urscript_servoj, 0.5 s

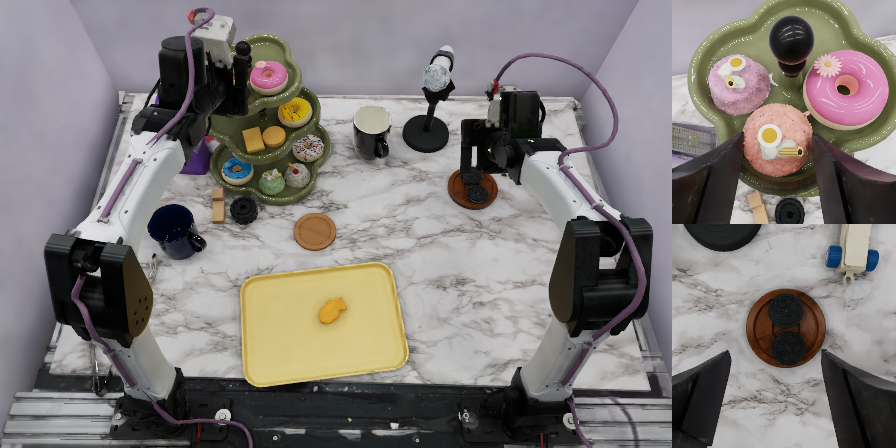R joints 3 103 80 -21 1 0, 477 -276 131, 71 4 -71, 5 -100 0, 75. L joints -9 100 93 -14 2 0, 520 212 282, 91 -19 -37, -20 -98 -1, 55. Camera -165 16 955, 51 0 -86, 1 -100 0
servoj([0.0594, 1.8041, 1.3879, -0.3617, 0.0144, -0.0066]) # right
rq_move(33) # right
servoj([-0.1636, 1.7370, 1.6164, -0.2463, 0.0370, 0.0087]) # left
rq_move(91) # left

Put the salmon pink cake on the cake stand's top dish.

servoj([-0.1670, 1.7349, 1.6162, -0.2495, 0.0383, 0.0075]) # left
rq_move(211) # left
